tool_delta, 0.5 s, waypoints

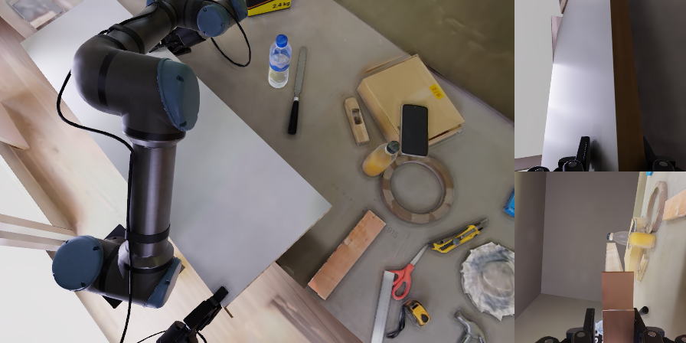R -76 812 -45, 69 -6 72, 14 99 -6, 32. L -324 914 676, -88 46 -14, 43 88 20, 43. Camera 981, 0 96 29, 100 0 0

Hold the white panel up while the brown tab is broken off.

R519545534506506504498 L504512470503501496458
